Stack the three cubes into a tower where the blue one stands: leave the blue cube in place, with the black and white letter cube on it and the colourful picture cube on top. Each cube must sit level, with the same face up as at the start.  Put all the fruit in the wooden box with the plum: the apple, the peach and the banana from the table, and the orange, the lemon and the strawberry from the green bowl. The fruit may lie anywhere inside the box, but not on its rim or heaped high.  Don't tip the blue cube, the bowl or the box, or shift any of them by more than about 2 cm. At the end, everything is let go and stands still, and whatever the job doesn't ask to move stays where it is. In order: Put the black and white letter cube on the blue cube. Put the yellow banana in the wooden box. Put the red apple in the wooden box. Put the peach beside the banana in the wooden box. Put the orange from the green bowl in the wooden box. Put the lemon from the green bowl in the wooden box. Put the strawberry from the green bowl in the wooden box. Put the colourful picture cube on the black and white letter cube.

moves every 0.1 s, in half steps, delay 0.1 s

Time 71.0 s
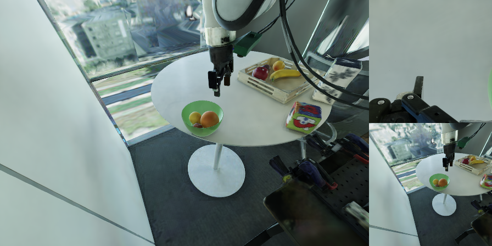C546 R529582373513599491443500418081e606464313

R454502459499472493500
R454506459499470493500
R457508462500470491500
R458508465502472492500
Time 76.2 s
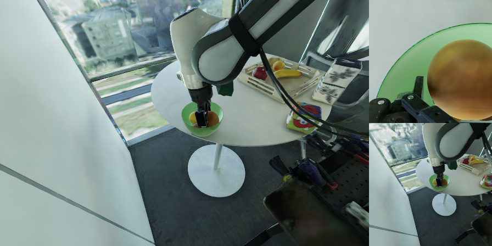C546 R514602352519598495477500403081e594472314

R505496498
R504494500
R504492500
R502492501
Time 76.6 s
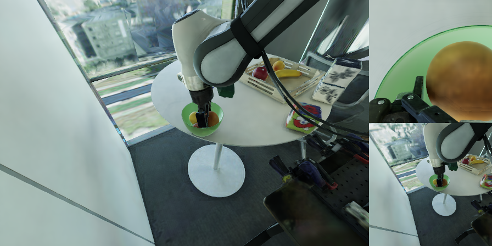C546 R514603352518598496477500403081e594472314

R502494501
hold
hold
hold
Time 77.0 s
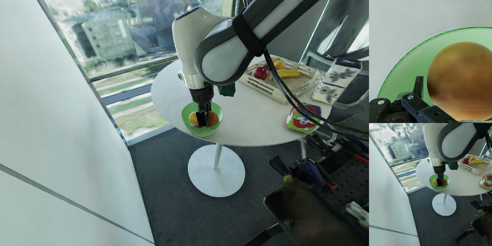C546 R515601352518598496477501403081e595471314

hold
R500502500498500499460
R500502500498500499460
R500502500498500499460
R500502500498500499460
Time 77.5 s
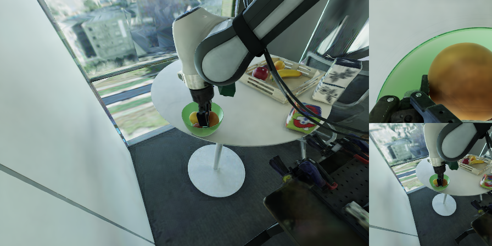C546 R515601352518598496477501403069e595471314

R500502500498500499460
R500502500498500499460
R500502500498500499460
hold
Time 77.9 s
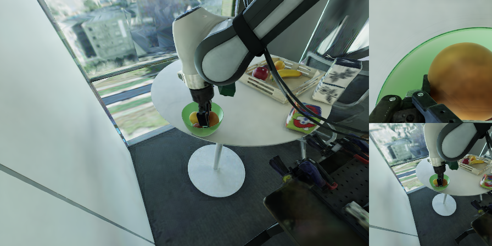C546 R515601352518598496477501403068e595471314

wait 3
R497488498
R497474498
R497444501499508502490
R499414502501518503490
R516380512503532504490
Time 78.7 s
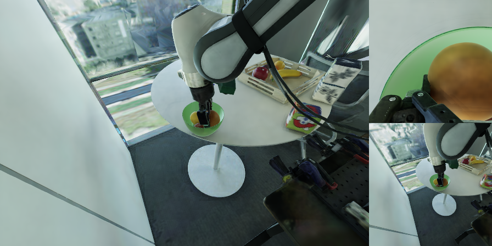C546 R515599353519598496475500403068e596470313

R535356520504542505490
R555374529506542506490
R571402533506540506490
R582432534504538505490
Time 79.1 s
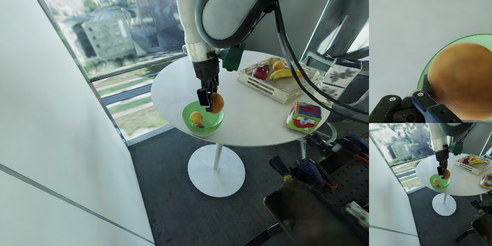C546 R519582358517598494459502409068e602464309

R565462518503528504490
R565478518503528504490
R569488520503530504490
R577490530504532505490
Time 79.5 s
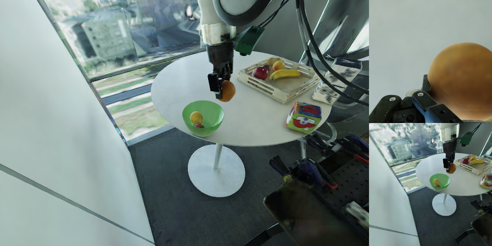C546 R529577364516598494446503416068e608460306

R561490522503526506490
R561488527505526507490
R561488530507528508490
R569490536507532508490
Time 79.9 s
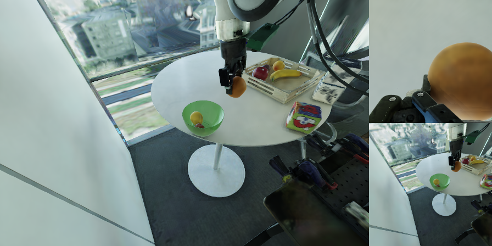C546 R540577370516598492436504423068e612458306

R553490528507526508490
R557490529507528508490
R559490530509530509490
R567492535509532509490
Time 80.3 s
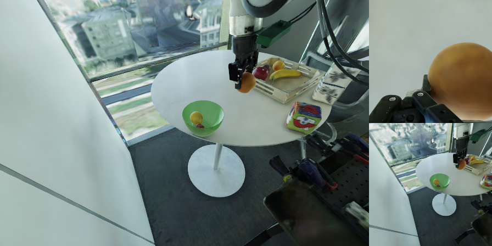C546 R550577376515598491426505432068e615457305

R553492528507526508490
R557490529507526508490
R558490532507528508490
R565490539509532509490
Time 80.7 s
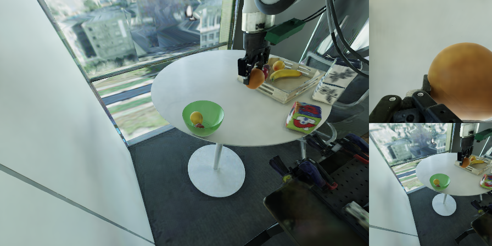C546 R560577382513599491419506442068e618456305

R550490530507526508490
R553490532509528509490
R555490533509530509490
R564492538509534509490
